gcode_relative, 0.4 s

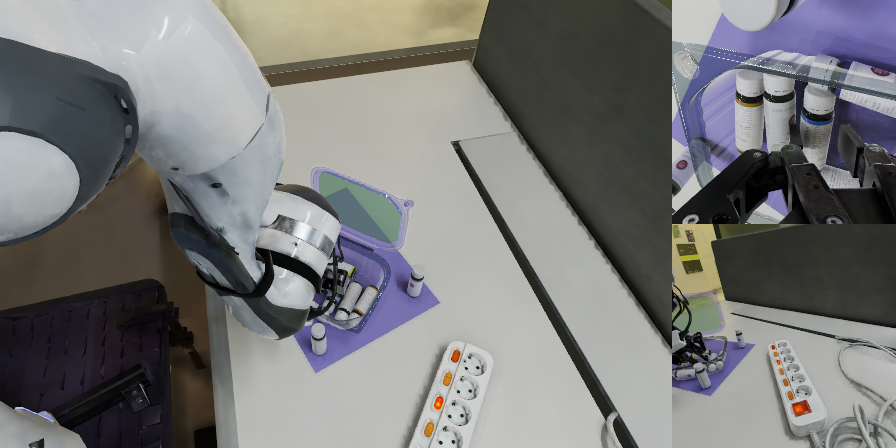R 455 210 32, 44 4 -90, -73 60 -33, 29. Camera 358 -225 779, 15 60 -78, 97 -24 0

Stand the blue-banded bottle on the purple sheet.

G91 G1 X1.1 Y0.0 Z-1.0 A0.0 B0.0 C0.0 S29.9
